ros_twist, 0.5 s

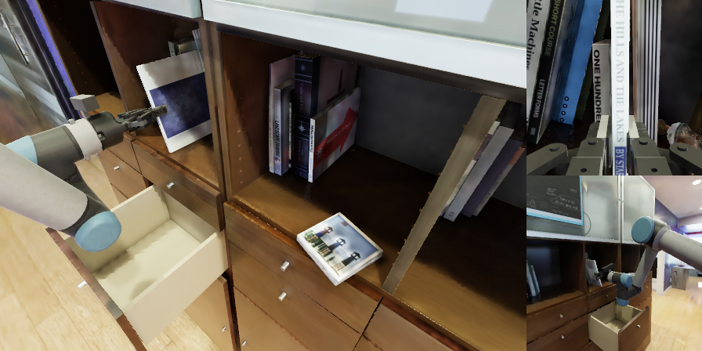R 783 89 107, 100 -6 -1, -5 -96 27, 9. Camera 458 -510 430, 59 49 -64, 64 -77 0

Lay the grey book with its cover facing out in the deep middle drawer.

twist: {linear: {x: -0.055, y: 0.003, z: 0.001}, angular: {x: 0.00, y: 0.00, z: 0.00}}
gripper: {position: 0.000}
